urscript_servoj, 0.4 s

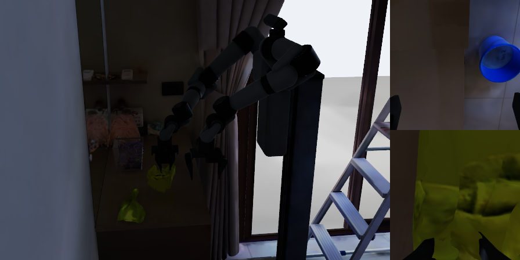R joints -49 -15 -70 -63 -18 70 -65, 436 144 92, -1 0 -100, 100 -4 -1, 28. L joints -57 94 -75 -123 -3 19 -55, 309 357 162, 2 1 -100, -100 -1 -2, 89. Camera 489 1737 836, -10 -93 -34, -99 10 0
servoj([-0.8586, -0.2692, -1.2299, -1.1082, -0.3056, 1.2199, -1.1374]) # right
rq_move(174) # right
servoj([-0.9924, 1.6390, -1.3005, -2.1382, -0.0602, 0.3359, -0.9523]) # left
rq_move(2) # left

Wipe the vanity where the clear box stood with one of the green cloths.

servoj([-0.8829, 0.0123, -1.2616, -1.4314, -0.2462, 1.2776, -1.0956]) # right
rq_move(183) # right
